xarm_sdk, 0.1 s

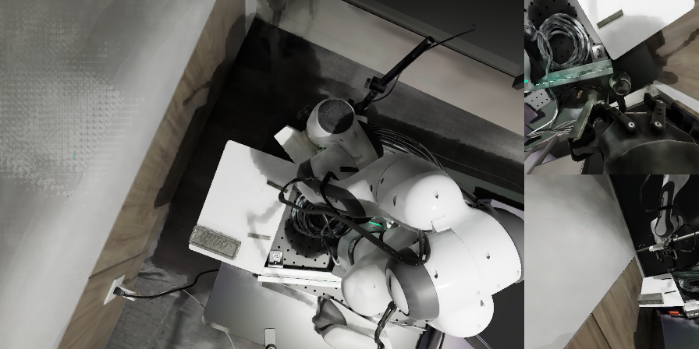R 229 -217 105, 0 0 -100, 87 -49 0, 80. Camera 305 -14 1545, 1 -4 -100, -93 -37 0
arm.set_servo_cartesian([229.0, -217.3, 104.8, -179.8, 0.2, 60.4])
arm.set_gripper_position(775)

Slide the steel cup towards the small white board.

arm.set_servo_cartesian([229.7, -213.4, 96.0, -179.9, 0.1, 60.4])
arm.set_gripper_position(776)
